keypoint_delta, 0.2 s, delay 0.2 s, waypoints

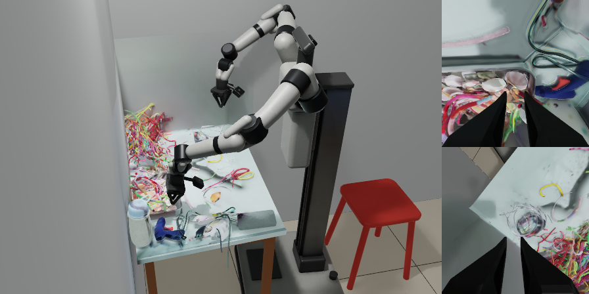R 6 1065 1908, 0 100 0, -53 0 -85, 21. L -190 1209 1397, -19 98 -3, 18 0 -98, 26. Camera 1280, 0 56 83, 100 0 0

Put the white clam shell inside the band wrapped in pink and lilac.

R500500500503500503497499496 L494496512526501480483499503
